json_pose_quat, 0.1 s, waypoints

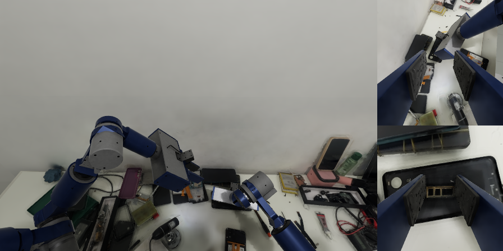R 486 -177 23, 45 -12 -88, -25 -97 0, 36. L 439 -25 269, 16 -62 -77, -97 -25 0, 35. Base. Camera 116 1 748, 75 0 -66, 0 -100 0
{"right": {"position": [0.486, -0.177, 0.023], "rotation": [0.032, 0.963, -0.121, 0.240], "gripper": 0.036}, "left": {"position": [0.439, -0.025, 0.269], "rotation": [0.208, 0.745, -0.574, 0.268], "gripper": 0.035}, "base": [0.000, 0.000, 0.000]}

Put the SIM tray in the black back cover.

{"right": {"position": [0.485, -0.178, 0.021], "rotation": [0.034, 0.963, -0.124, 0.239], "gripper": 0.045}, "left": {"rotation": [0.208, 0.746, -0.573, 0.269]}}
